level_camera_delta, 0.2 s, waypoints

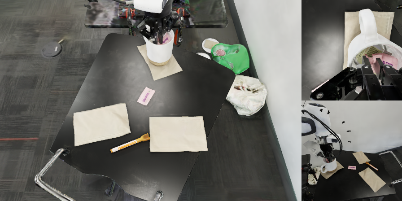R 18 465 454, 1 100 1, 89 -2 45, 14. Camera 557, -1 89 46, 100 1 0

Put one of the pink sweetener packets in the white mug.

R501498500499500501486
